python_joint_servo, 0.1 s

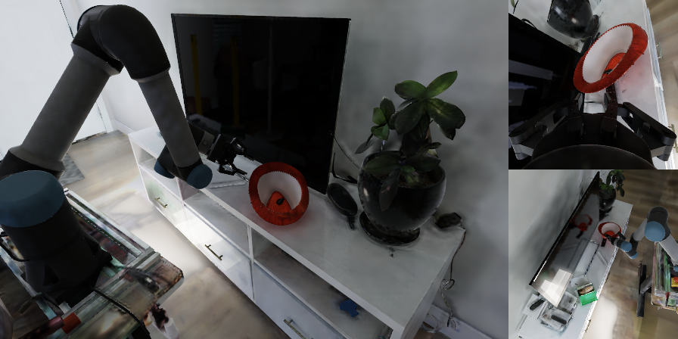R joints -196 -44 124 -215 -118 89, 581 -153 352, 47 -63 -62, -68 19 -71, 46. Camera -174 -625 882, 74 43 -53, 47 -88 -5
arm.servo_j([-3.428, -0.770, 2.159, -3.753, -2.064, 1.560])
arm.gripper.move(0.046)

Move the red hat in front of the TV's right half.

arm.servo_j([-3.444, -0.633, 2.131, -4.018, -2.052, 1.592])
